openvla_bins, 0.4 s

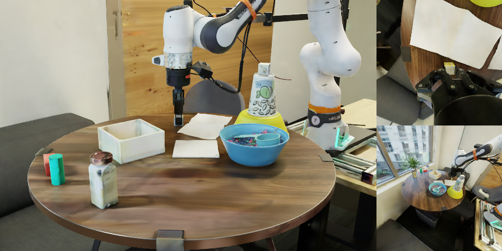R -31 -20 1324, 0 95 33, 3 32 -95, 30. Camera 431, 0 -95 -32

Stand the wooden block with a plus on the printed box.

160 80 105 120 137 140 0
